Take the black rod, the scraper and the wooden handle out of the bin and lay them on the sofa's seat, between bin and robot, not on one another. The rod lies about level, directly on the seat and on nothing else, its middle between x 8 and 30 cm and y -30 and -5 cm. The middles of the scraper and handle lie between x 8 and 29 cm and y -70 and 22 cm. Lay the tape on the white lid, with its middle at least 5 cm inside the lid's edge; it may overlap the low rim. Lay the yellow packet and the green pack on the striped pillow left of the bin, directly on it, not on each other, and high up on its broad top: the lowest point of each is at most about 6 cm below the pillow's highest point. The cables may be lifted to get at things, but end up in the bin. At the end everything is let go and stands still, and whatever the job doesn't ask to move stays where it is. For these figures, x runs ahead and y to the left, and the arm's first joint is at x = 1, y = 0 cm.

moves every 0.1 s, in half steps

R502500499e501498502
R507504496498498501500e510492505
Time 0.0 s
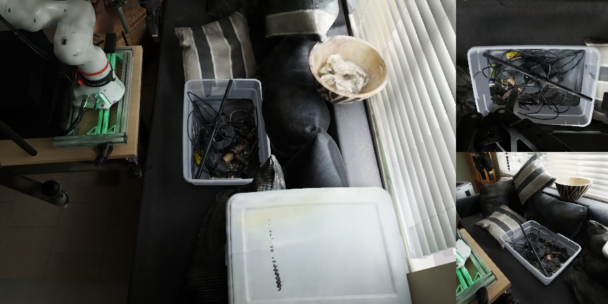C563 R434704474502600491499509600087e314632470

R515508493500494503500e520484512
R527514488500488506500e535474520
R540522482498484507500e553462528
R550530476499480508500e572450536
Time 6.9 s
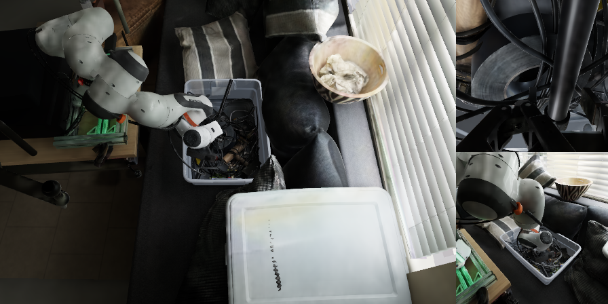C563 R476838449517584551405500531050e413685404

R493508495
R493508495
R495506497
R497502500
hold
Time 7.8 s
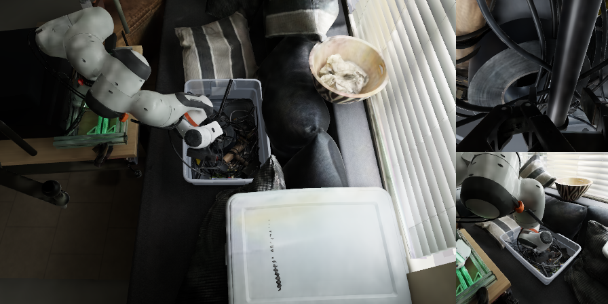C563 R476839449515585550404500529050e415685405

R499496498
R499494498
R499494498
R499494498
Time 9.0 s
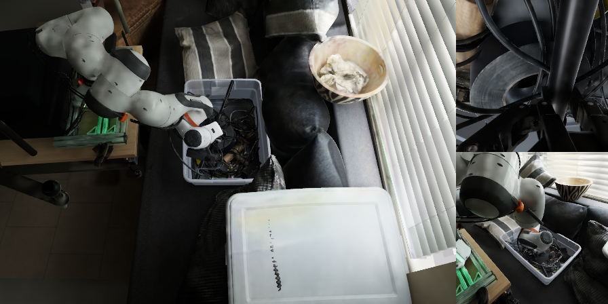C563 R476839448515585550405499530025e415684405

R500496506
R500496506
R500496506
R498454504
R496414501
R492376496
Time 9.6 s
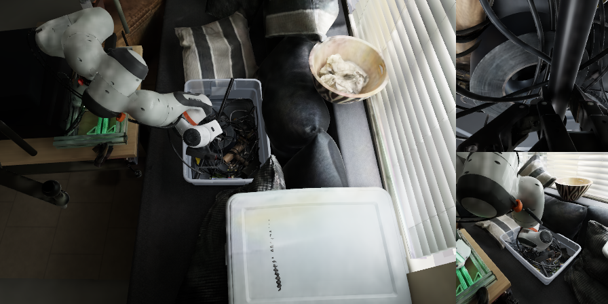C563 R476835449516584551405500531025e413681404

R488350489
R481338487
R477336488497500505490
R478380493498500507490
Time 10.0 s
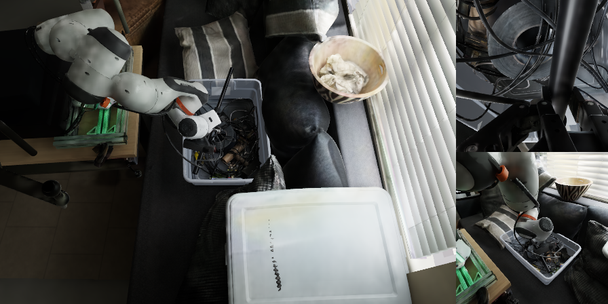C563 R475814448518584551405502530025e406665406

R483426496498500507490
R490466498
R502488499
R510494499
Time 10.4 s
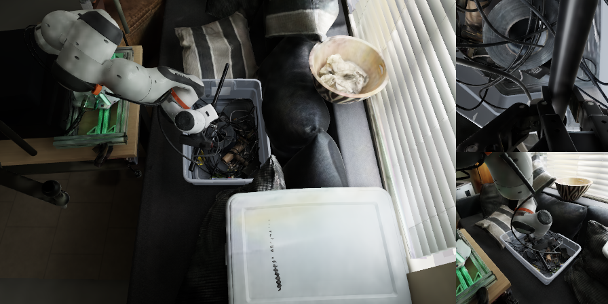C563 R472808448515585550404500528025e403656408

R515494496
R516494494
R517494496
R516496494
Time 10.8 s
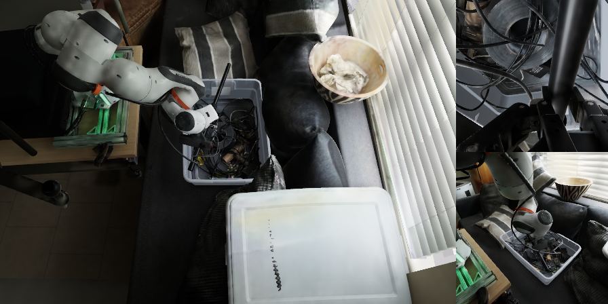C563 R472808448515585551405499530025e403656408

R513496497
R506498498
hold
hold
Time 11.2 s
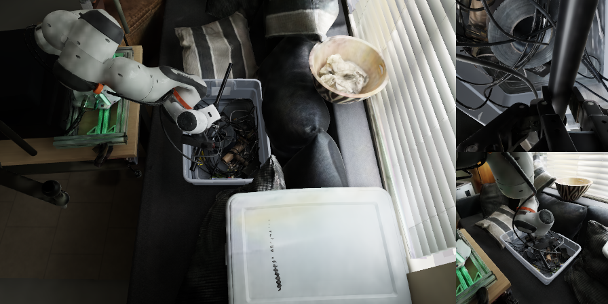C563 R474807448516585551405500530025e404656409

R496500498
R496500498
R496500498
R496502498
R496502498
R496502498
R496502498
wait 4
R481500477498496501490
R463500453497494503490
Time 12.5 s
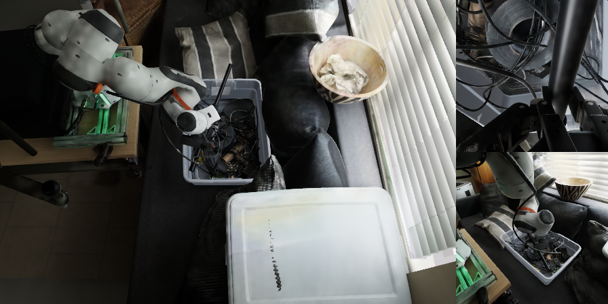C563 R473808446515585550405499530025e404655409

R447500432495490504490
R457498440496490501490
R454498434497488500490
R451498434497486500490
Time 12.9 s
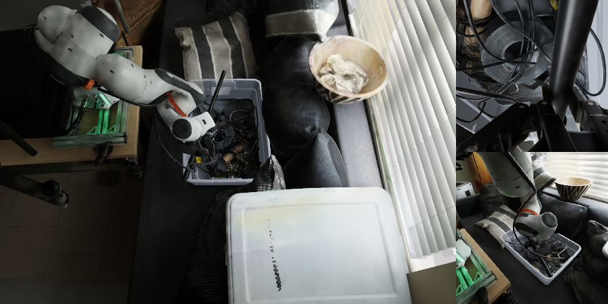C563 R466807437511587549404496528025e401652410

R445502426497484500490
R458504441497486500490
R457504437497486500490
R456504435498484501490
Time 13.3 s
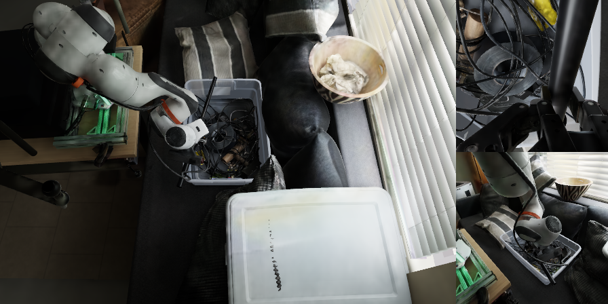C563 R459807428507588548403495524025e397650409

R448506426497484503490
R458506438498486501490
R457506434497486500490
R453508432497484500490
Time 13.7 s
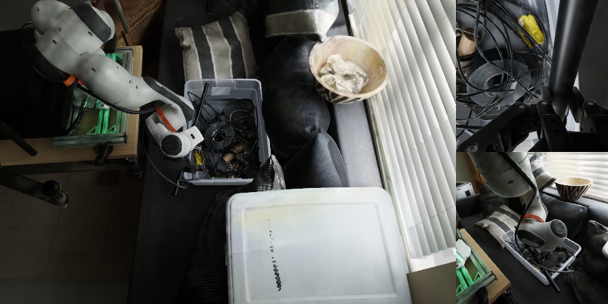C563 R452807418503588547402493520025e395648409

R445508423498482501490
R454508439498486501490
R453508435498486501490
R449510433498484501490
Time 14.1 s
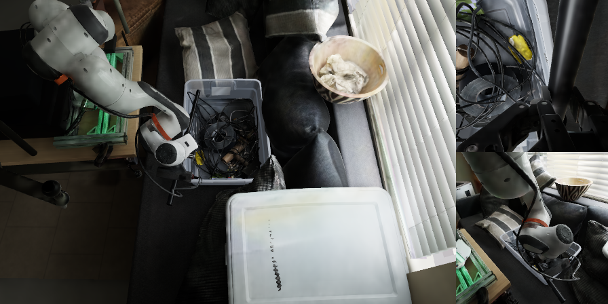C563 R446807409499589545402491516025e393648409

R442510426498482501490
R451512439498486501490
R448512436498486501490
R445514432498484501490
